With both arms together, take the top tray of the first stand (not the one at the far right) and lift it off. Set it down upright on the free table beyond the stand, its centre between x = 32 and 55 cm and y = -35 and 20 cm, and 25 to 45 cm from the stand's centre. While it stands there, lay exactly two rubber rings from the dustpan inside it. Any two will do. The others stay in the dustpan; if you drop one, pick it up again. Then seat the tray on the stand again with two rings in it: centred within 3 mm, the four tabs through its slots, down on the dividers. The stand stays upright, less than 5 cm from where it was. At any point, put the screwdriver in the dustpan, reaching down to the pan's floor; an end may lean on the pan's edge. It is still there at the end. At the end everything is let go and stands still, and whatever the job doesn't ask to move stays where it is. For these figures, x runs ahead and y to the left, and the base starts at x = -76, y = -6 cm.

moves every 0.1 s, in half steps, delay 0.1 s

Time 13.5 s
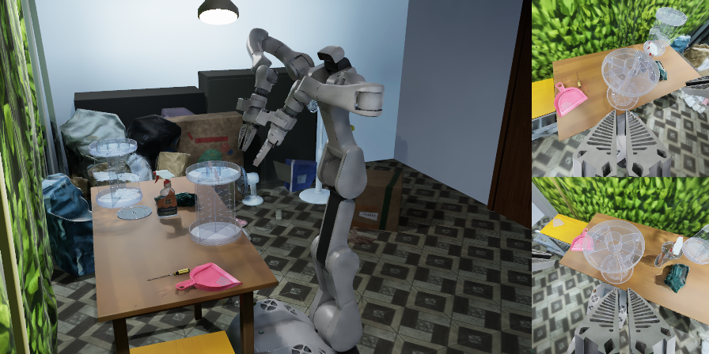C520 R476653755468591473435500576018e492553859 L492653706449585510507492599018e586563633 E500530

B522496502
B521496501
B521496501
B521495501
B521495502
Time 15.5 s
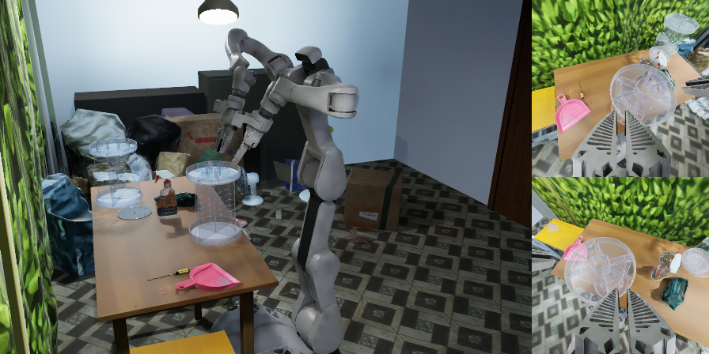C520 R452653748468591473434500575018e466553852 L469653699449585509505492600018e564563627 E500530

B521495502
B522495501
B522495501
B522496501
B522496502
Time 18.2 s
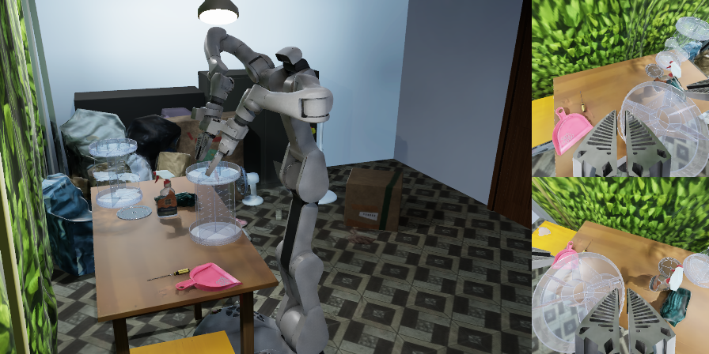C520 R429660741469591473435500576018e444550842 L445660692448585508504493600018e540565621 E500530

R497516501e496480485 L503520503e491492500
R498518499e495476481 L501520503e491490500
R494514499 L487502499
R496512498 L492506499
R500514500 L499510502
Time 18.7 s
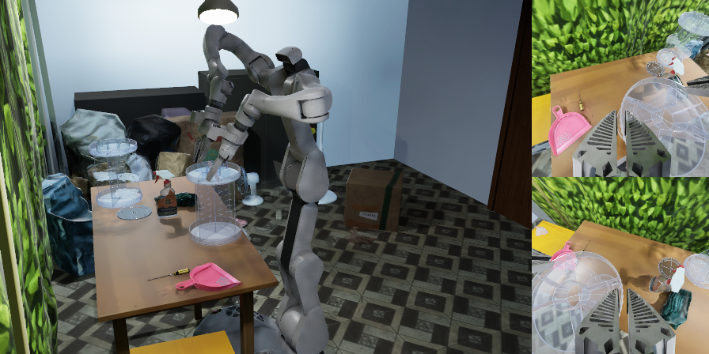C520 R429663742469591473435500576018e443547840 L445664693449585508504493600018e538565621 E500530

R500514500e495488487 L502514501
R502514501e496484485 L501516503
R498510499 L501514503e493490501
R498504499499498502482 L503510503501500498482e495484502
R501502498500498500482 L488490497501500503482
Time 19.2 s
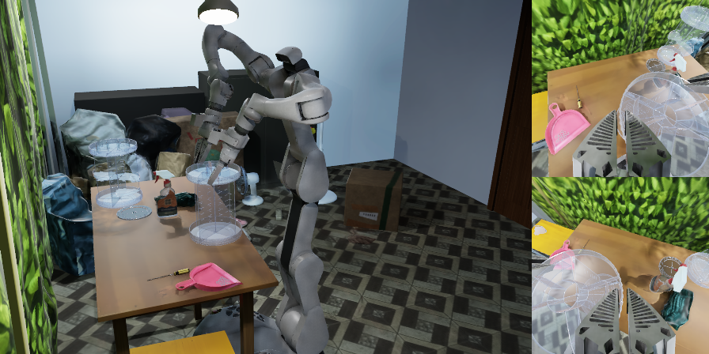C520 R429666741469591473435501576005e442545838 L446667693450586509504492600008e537566621 E500530

L493494497499500502493
L498498499500500500493
L498498499500500500493
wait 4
R501494503 L500492500
R501484503 L500482500
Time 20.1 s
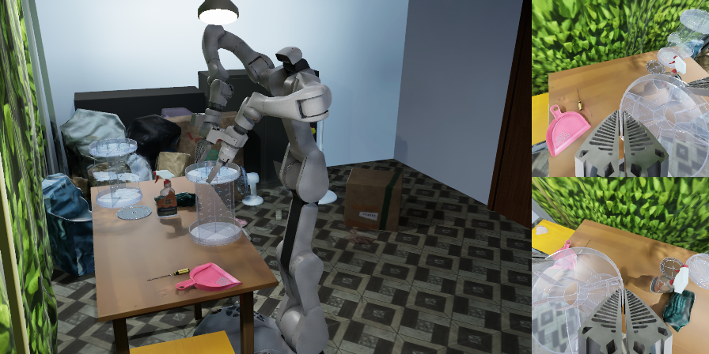C520 R429666741469591473434501576005e442545838 L446666693449586509504492600007e537564622 E500530

R497470501 L498470499
R496462500 L496462498
R472468490 L473468488
R448476479e498480484 L451476478e478460510
R434488475e489486475 L438490473e464458513
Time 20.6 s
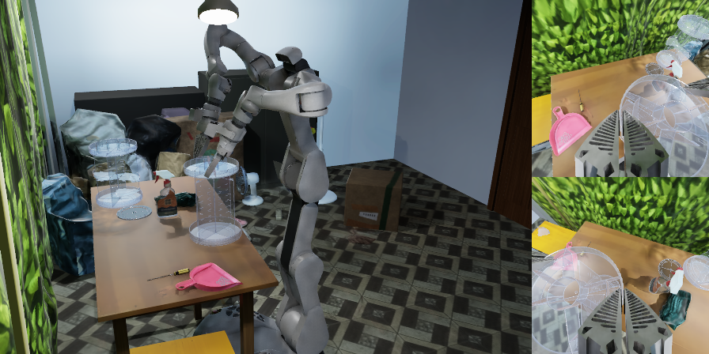C520 R426660740470591473434501576005e444543839 L443660692450586509504491600007e537560622 E500530

R429496473 L431490472
R435504478 L437496474
R437506479502498501496 L441502476500500500493
R435506478 L438502477
R433506479e476514474 L438504477500498500493
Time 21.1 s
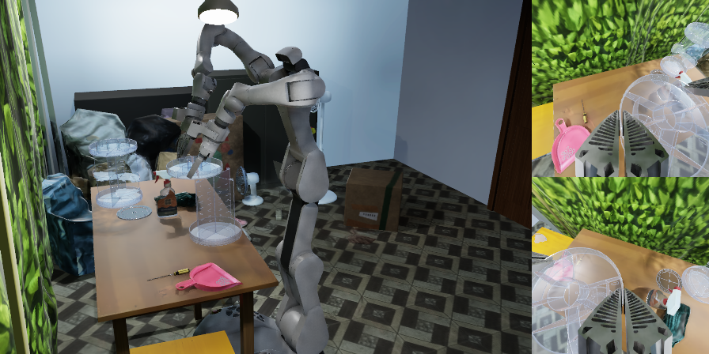C520 R408658732469591472434501575005e440541831 L425659684449585509503492600007e527553625 E500530

R433506479e475518473 L436504476
R434508477 L436504476e453484518
R432506476500498500496 L437504474499500497493e453486518
R432506476 L437502474
R431506478502496501496 L438504477500498500493
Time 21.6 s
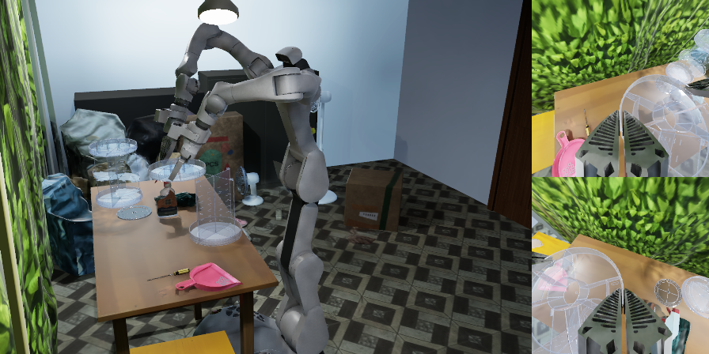C520 R393658726470591472434501575005e435544824 L410658678449585508502492600007e517550629 E500530

R431506478 L438508477
R431508478 L436508476
R432508476e474530460 L437508474
R432510476e476534461 L439508475499500497493
R435522480503498499496 L440518478
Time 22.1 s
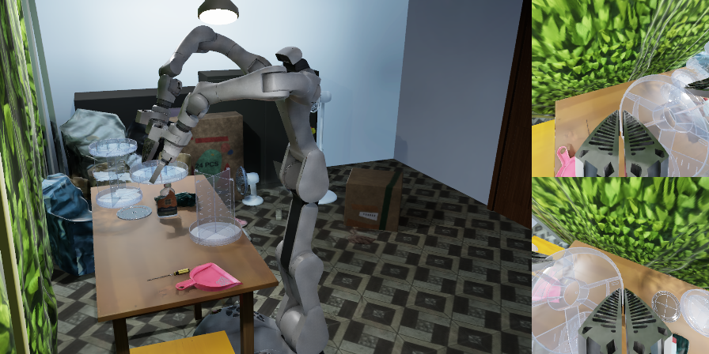C520 R376658719470591471433501574005e429547814 L393659671448585507500491600007e507550634 E500530

R435530480 L441528481498498499493e452528520
R436534481502496501496 L445532480e453534518
R448548484 L457552483
R457562488 L462564488
R461564489e481560468 L467566490
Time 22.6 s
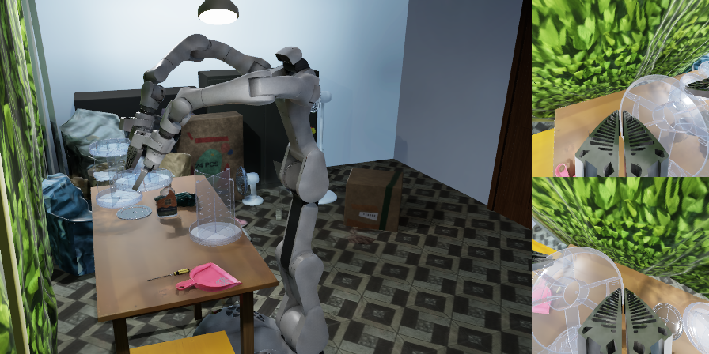C520 R361665713470591471431501573005e424556803 L379665665448585506499492600007e496555639 E500530

R472570494e484562478 L478572495
R487582501 L489580500
R490580502 L496582500
R493578501 L497580501e485556500
R498580504 L503582503e487560499
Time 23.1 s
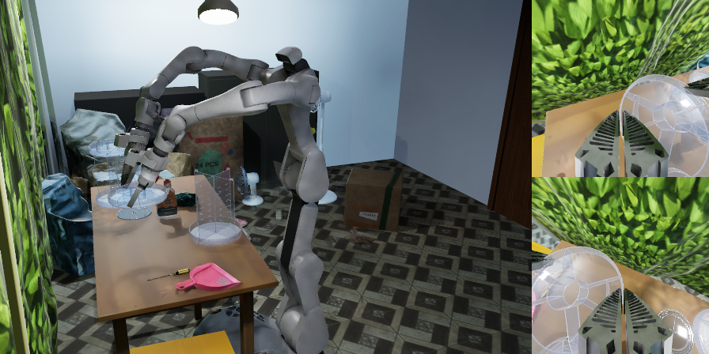C520 R356682711470591471431501572005e421569798 L374681663448585506499493600007e488564642 E500530

R502580505 L508586506
R500578504 L507582505
R498578504e498562495 L505582504
R500578504e500564496 L507580505
R503582508 L506582507
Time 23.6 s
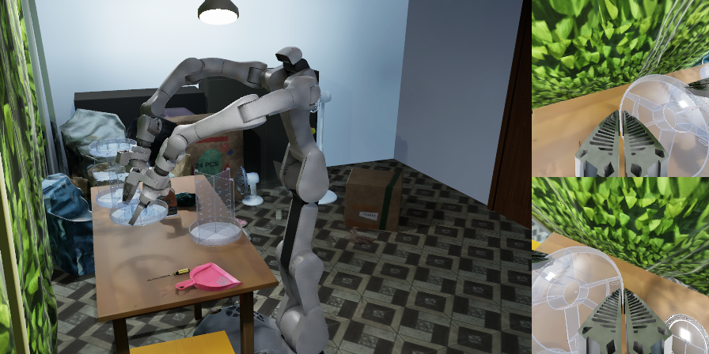C520 R356700711470591471431500572005e421580796 L374700663448585506499493600007e485576644 E500530

R501582507 L506582507
R500578504 L505580504e491560516
R502578505 L507582505e492562518
R502578505 L510586507
R502574505 L510578507
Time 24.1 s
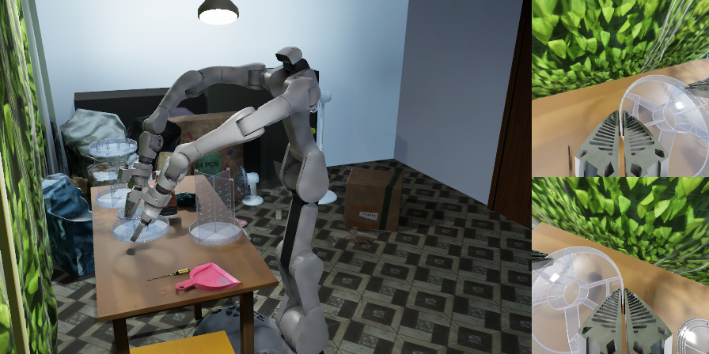C520 R356718711471591471431501573005e422593793 L374717663448585506499493600007e482588648 E500530

R500550504e512546492 L508552506
R500542504e511542494 L506544507
R501540507 L504542506
R501538507 L506542507
R498530504 L505534504
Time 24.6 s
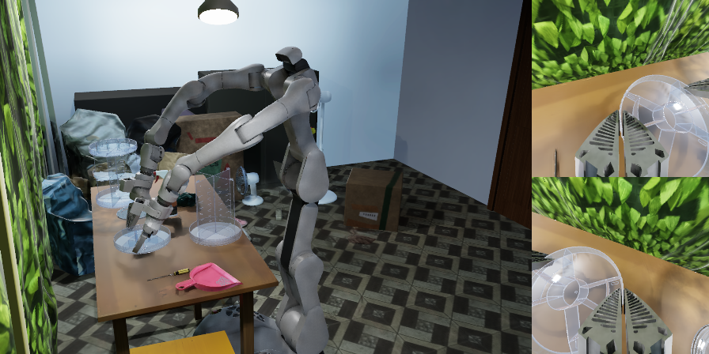C520 R356729712471591471431501573005e425603790 L374729664449586506499492600007e480596653 E500530

R499524502 L505528504
R499520502 L505524502
R499518502 L504520502
R498516504 L503518503
R497514503 L503518503
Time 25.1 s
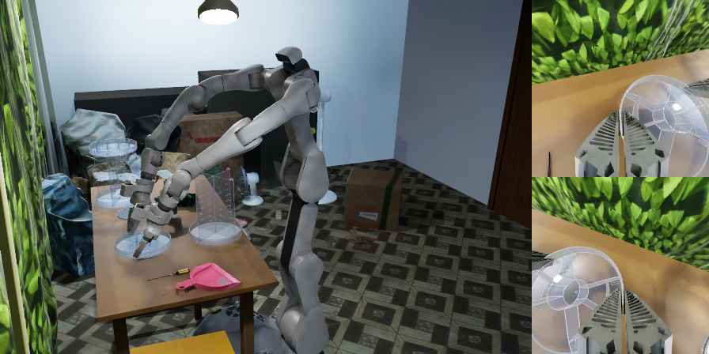C520 R356734711471591471431501573005e426608788 L375734663449586506499492600007e479600656 E500530

R497514503 L503518503
R498514504 L505518504
R500510504 L507514505
R500506504 L505510504
R500506504 L505508504
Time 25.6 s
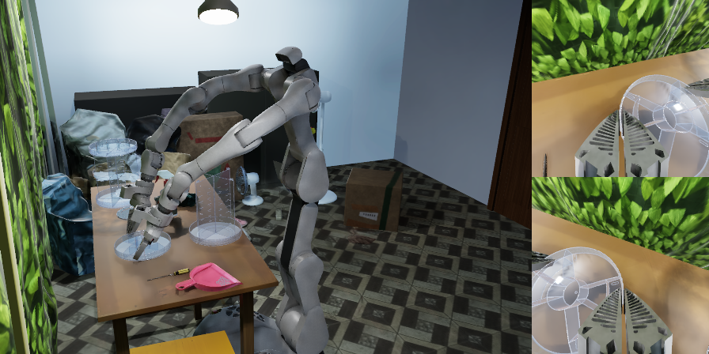C520 R356736711470591471431501573005e427610787 L374736663448585506499492600007e479601658 E500530

R500506504 L505508504
R500506504 L507508505
R502506505 L506508507
R501506507 L505506504
R499506506 L503504503
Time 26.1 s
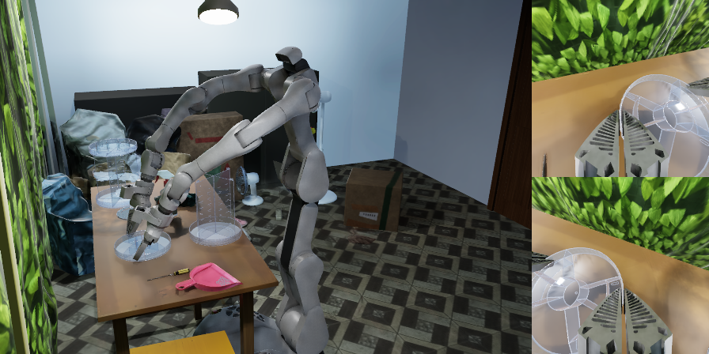C520 R356736711470591471431501573005e427610787 L375736663448585506499493600007e479602658 E500530

R500506504 L503502503
R502506505 L503502503
R501506507
R501506507
R500504504502498501514 L501502503501500498514
R500504504502498501514 L501502503501500498512
R501504507502500501512 L501500503502500501510
R500504504 L501500494
L499500493
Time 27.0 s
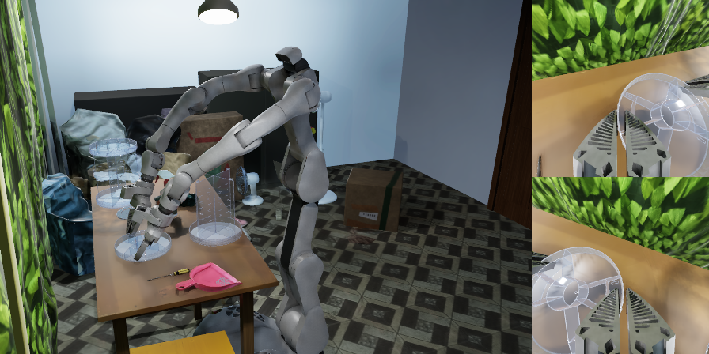C520 R356736712470591472431500573016e427610787 L375737665449586507500492600017e478602658 E500530

L498500495
hold
hold
hold
L500480500
L500462500
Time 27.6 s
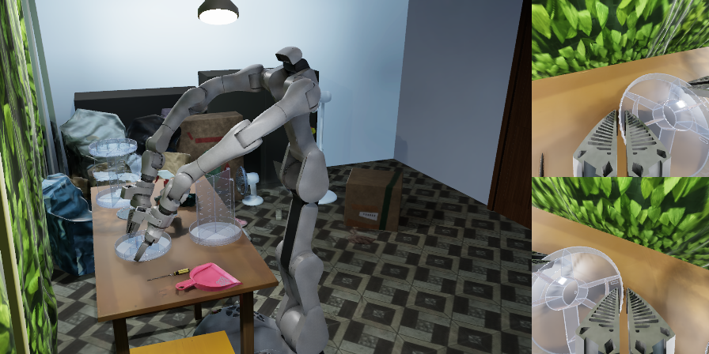C520 R356736712470591472431500573016e427610787 L376737665449586507499492600017e479600656 E500530

L507440490498498499500
L517428481
L513446481501498498500
L530466472500492491508
L552478466498488486508
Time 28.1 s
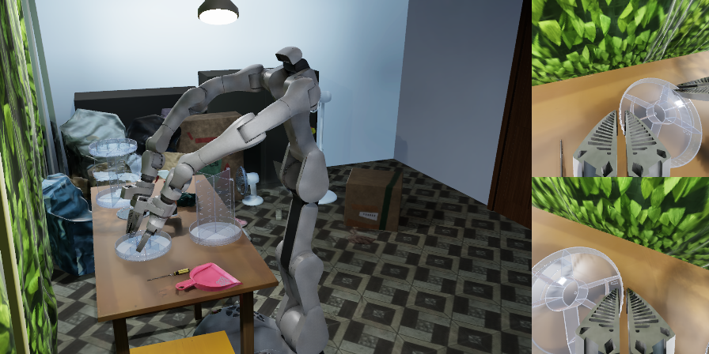C520 R356736712470591472431500573016e427610787 L379726663451587506497492600018e483593648 E500530

L552478466499488487505e527480464
L553484464499488487508e528488466
L565498461498488484507
L570506465498490484500
L561498466499490487507
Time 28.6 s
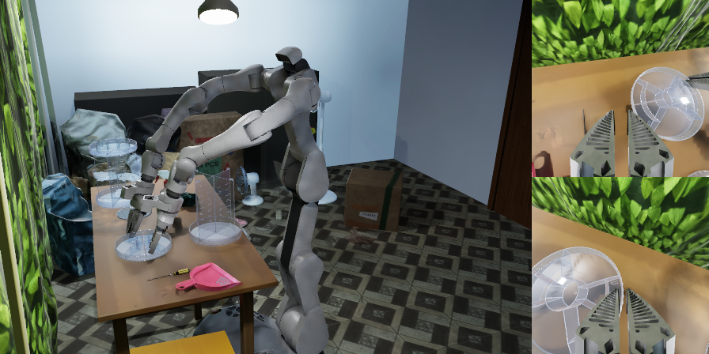C520 R356736712470591472431500573016e427610787 L394723655462592500486494599029e489589641 E500530

L562494464499488487507
L560494463499488488505
L560494463499488487508
L557496464499490487507
L551496468499492488500e522500484
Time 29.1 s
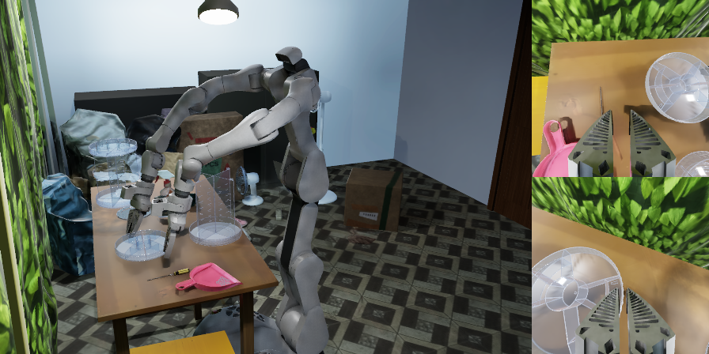C520 R356736712470591472431500573016e427610787 L409723648473596497475496597039e494587636 E500530

L538496478497494492500e519502487
L533508484499494493505
L530516487501496494505
L527516488501496494500
L525512489500496496500
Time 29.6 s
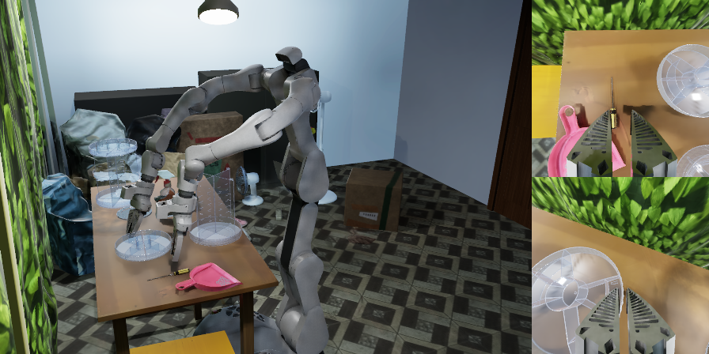C520 R356736712470591472431500573016e427610787 L417724643479598495470499595044e497587634 E500530

L520510489
L517508492500498496500
L512508492
L511508494
L513508495499500497500
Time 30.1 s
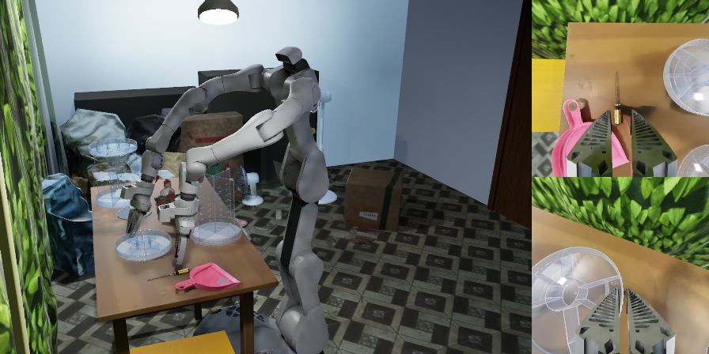C520 R356736712470591472431500573016e427610787 L420726641482598494467499595044e498587633 E500530

L513506495
L509504495
L506504496
L503502497
L503502497
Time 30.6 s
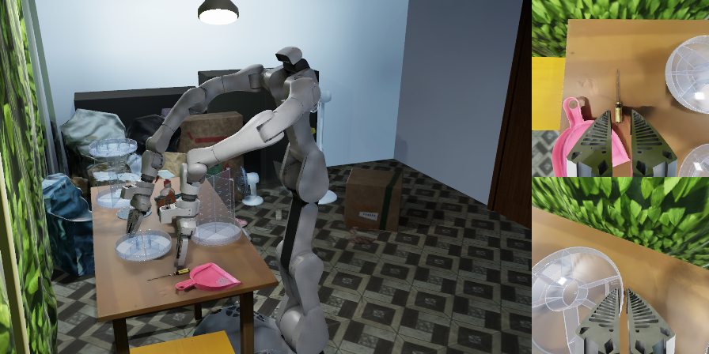C520 R356736712470591472431500573016e427610787 L422726641483598494467500594044e498588633 E500530

L503502497
L503502497
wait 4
L504516500501496498492
L507532499501494498492
L502544501500496500493
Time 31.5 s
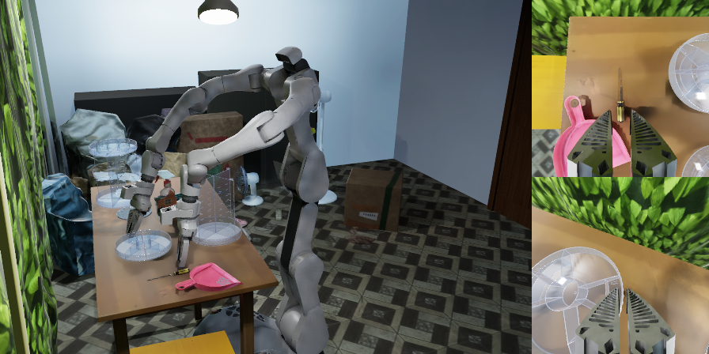C520 R356736712470591472431500573016e427610787 L423728640484598494466500594038e498589633 E500530

L497546503
L495536502
L495524502
L493516501
L493512501
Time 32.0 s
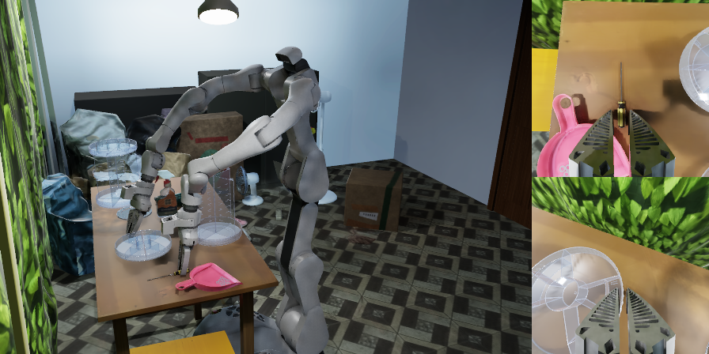C520 R356736712470591472431500573016e427610787 L423737639484598494465500594035e495593636 E500530

L495506502500498500485
L495502502500498500485
L496500500502498501494
L497498501
L497498503
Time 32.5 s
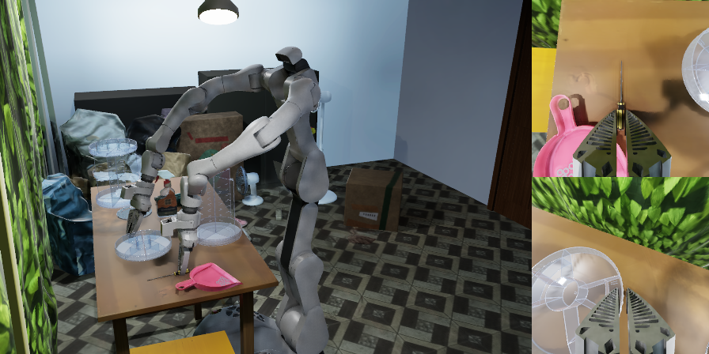C520 R356736712470591472431500573016e427610787 L423738639484598493465501594018e495594637 E500530

L497498503
L497498503500500500482
L497498501500500500482
L497500501500500500486
L498500499500500500486
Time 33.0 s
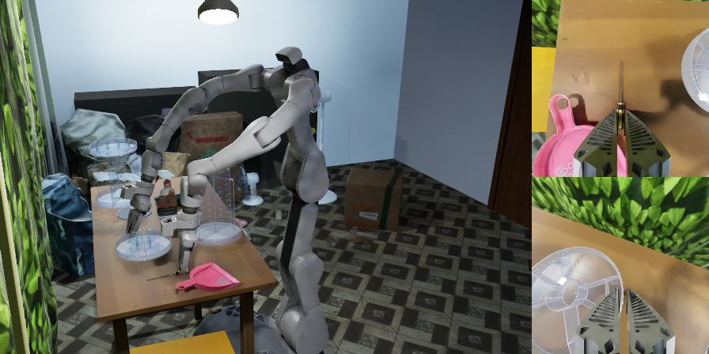C520 R356736712470591472431500573016e427610787 L423738639484599494464500593015e495594637 E500530

L497500501500500500486
L499498502
L500496500
L501488498
L499480497
L497462497
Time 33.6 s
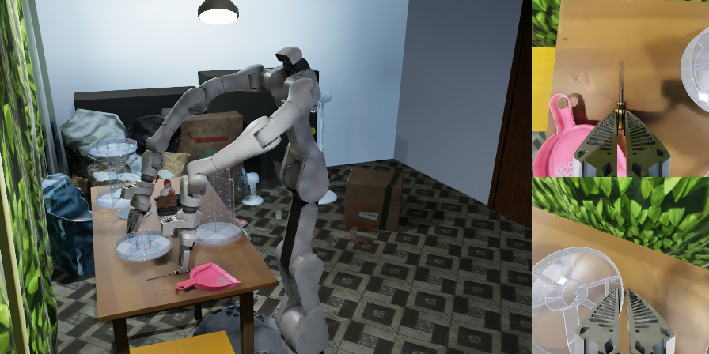C520 R356736712470591472431500573016e427610787 L423737640484599494464500593015e495593636 E500530

L496448498
L495440496e525476478
L496440494e525478478
L504468495
L506492496
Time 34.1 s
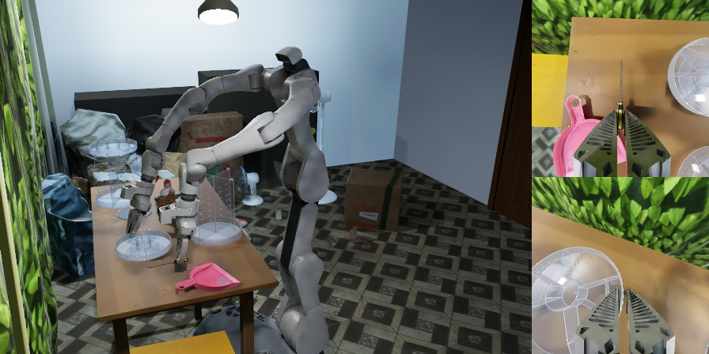C520 R356736712470591472431500573016e427610787 L423726640484599494464500593015e499589633 E500530

L499496497
hold
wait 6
L514500498497486503490
L528500497495472507490
L537504495495466507490
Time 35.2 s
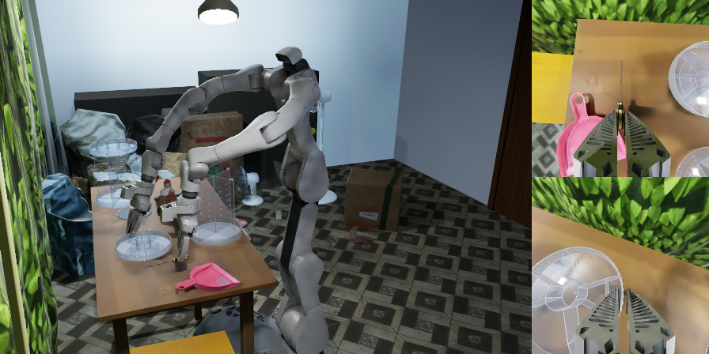C520 R356737712470591472431500573016e427610787 L424724639483598491459501591015e502589631 E500530

L543508493494464504490
L540506494493464506490
L541506496495464507490
L543506497496464505490e517500492
L543508497496464505490e506496496
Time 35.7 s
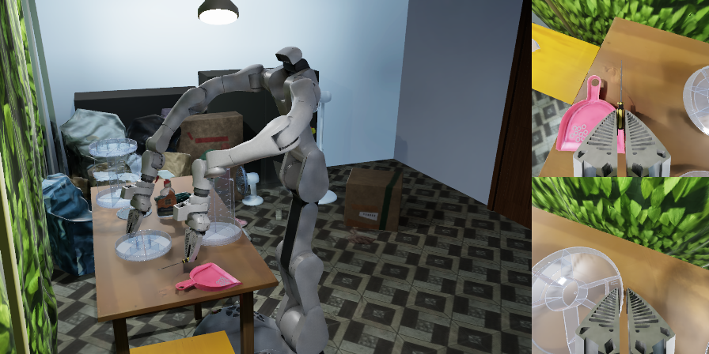C520 R356737712470591472431500573016e427610787 L433724638482596480433503574015e511591627 E500530

L529496493492464508490
L526494492492462508490
L523496493492464508490
L511494494492466509490
L513500495492466509490
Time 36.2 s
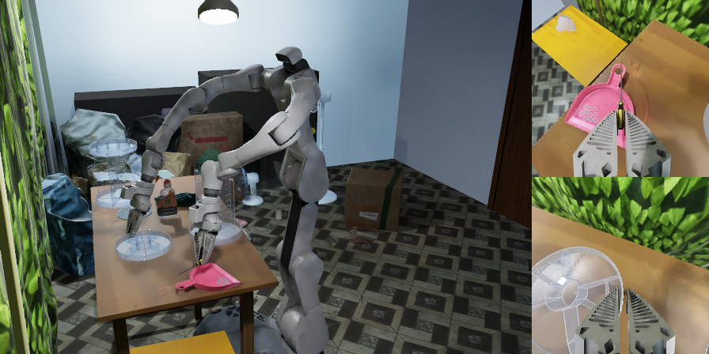C520 R356737712470591472431500573016e427610787 L443726637487594470413503549015e508589627 E500530

L514506498492466508490
L513518499496478505490
L508526501498492504490
L513532501e476502516
L513530499e470494518
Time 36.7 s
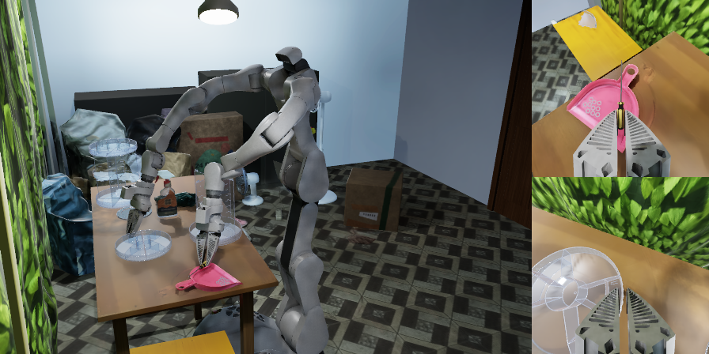C520 R356737712470591472431500573016e427610787 L447729636489593464405501531015e502591631 E500530

L492510494497498503490
L491508496
L503514497
L509518500e484498511
L509518500e484498512
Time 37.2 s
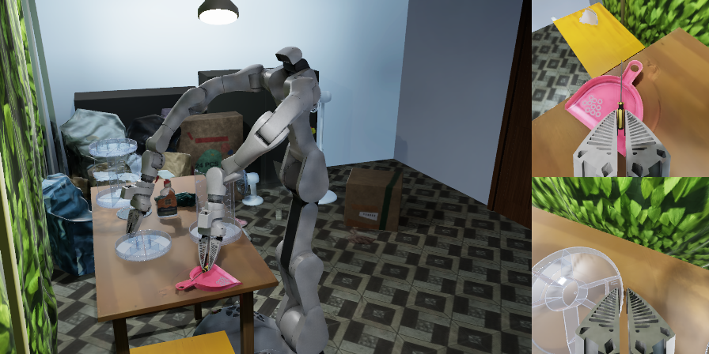C520 R356737712470591472431500573016e427610787 L448733636489592464405501530015e498591633 E500530

L495506496
L493502495
L500502496
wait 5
L500502500500498500517
L500502500500498500517
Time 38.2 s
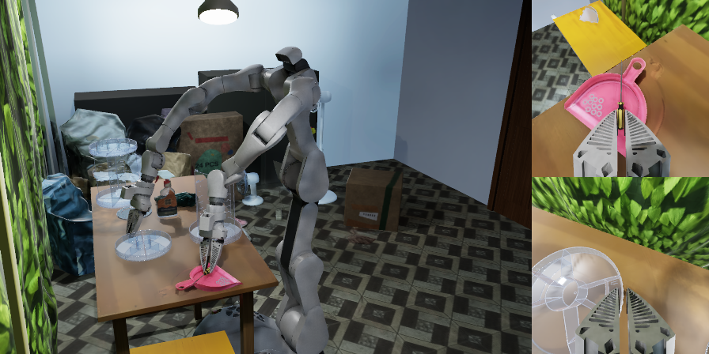C520 R356737712470591472431500573016e427610787 L449735636489592463405500530016e497591635 E500530

L499500502500500500515
hold
hold
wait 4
L505482493
L507462488
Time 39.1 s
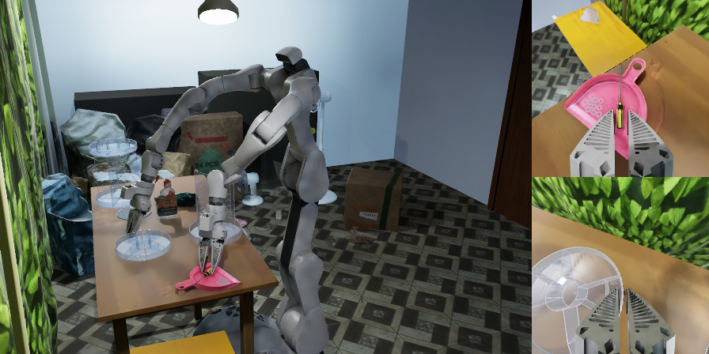C520 R356737712470591472431500573016e427610787 L449735636489592463404500530030e497590634 E500530

L505466483503514497505
L503480484508528492505
L503488484510532491506
L497488481510534491500
L501492478508534491505e515456491
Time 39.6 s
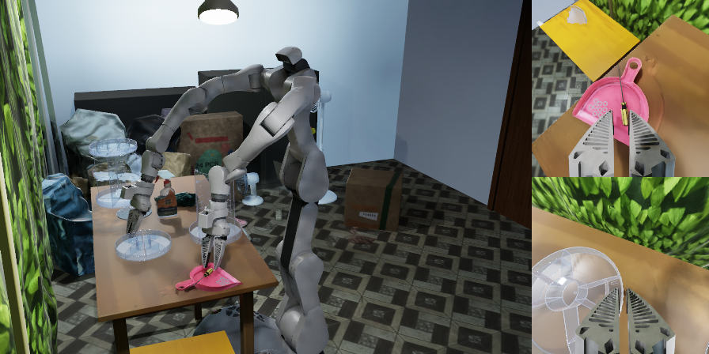C520 R356737712470591472431500573016e427610787 L451730634488595471412504547035e503582630 E500530

L501492478508534491500e508458497
L498490479510534491506
L498492479510534491505
L506496476508534491506
L508498477508534491500
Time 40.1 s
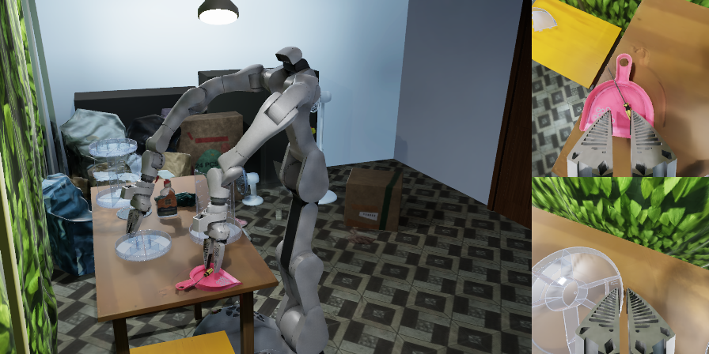C520 R356737712470591472431500573016e427610787 L453730631490598483430505572042e505574629 E500530

L509498480509534489505
L510498478509534489500
L509498480508532491506
L510498482508526492505
L508498486506522492500
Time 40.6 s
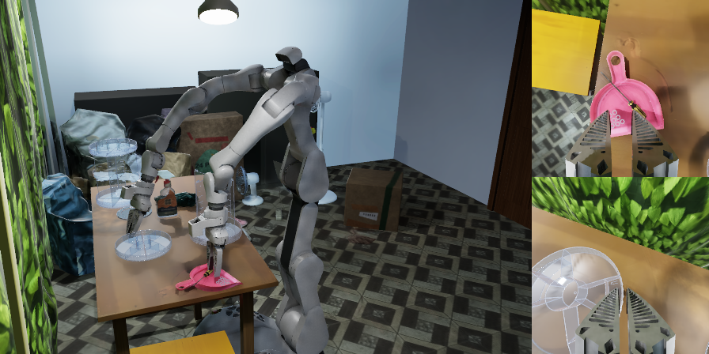C520 R356737712470591472431500573016e427610787 L455730627494600494454503589049e502572631 E500530

L509500484506522492500
L510500487505522493500e489508506
L516504488506522492500e489510506
L511502494505512493500
L509502495
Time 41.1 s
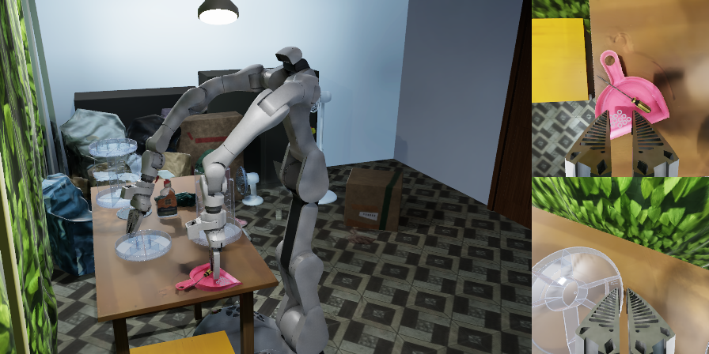C520 R356737712470591472431500573016e427610787 L456730624499600500472500596050e498573633 E500530

hold
hold
hold
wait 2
L500506500500500500490
L498510499500500500490
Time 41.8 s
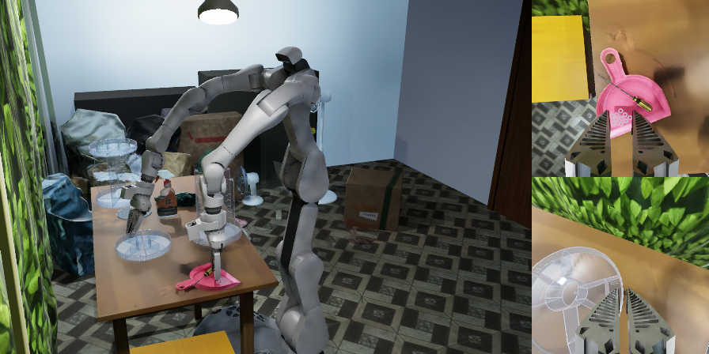C520 R356737712470591472431500573016e427610787 L457730624501600500473500596048e498573633 E500530

L498514499499500502494
L498514499
L498514499
L500514500
L496514498
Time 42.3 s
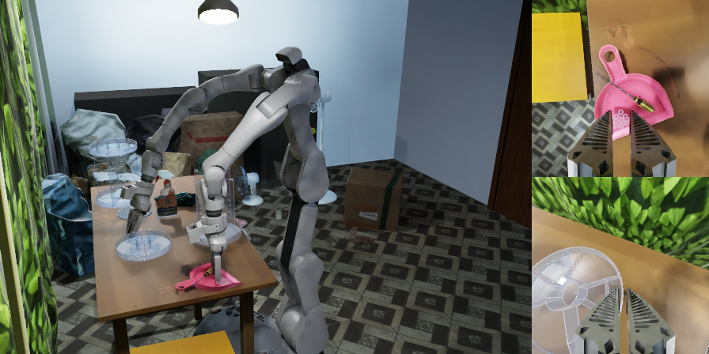C520 R356737712470591472431500573016e427610787 L457733624500600500473500596039e497575634 E500530

L496514498
L496514498
L498514499
L498510499
L496508498
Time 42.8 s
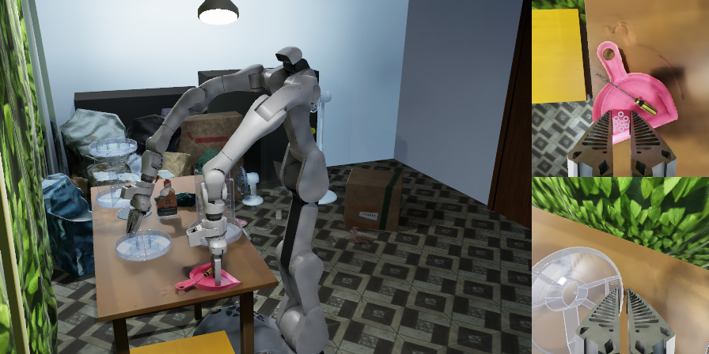C520 R356737712470591472431500573016e427610787 L457737624500600500473500596039e496578634 E500530

L496508500
L496508500
L496506498
L496504498
L496502498
